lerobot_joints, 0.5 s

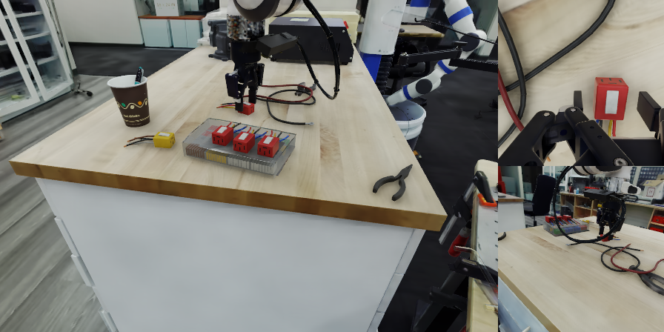R joints 6 37 -4 -89 3 127 -1, 706 35 24, 0 0 -100, -3 100 0, 58. Camera 279 625 312, 48 -68 -56, -82 -58 0
{"j1.pos": 6.2, "j2.pos": 37.4, "j3.pos": -4.2, "j4.pos": -88.5, "j5.pos": 3.4, "j6.pos": 126.9, "j7.pos": -1.2, "grip.pos": 66}

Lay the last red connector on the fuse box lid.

{"j1.pos": 6.5, "j2.pos": 37.8, "j3.pos": -4.4, "j4.pos": -89.1, "j5.pos": 3.6, "j6.pos": 127.8, "j7.pos": 0.3, "grip.pos": 3}
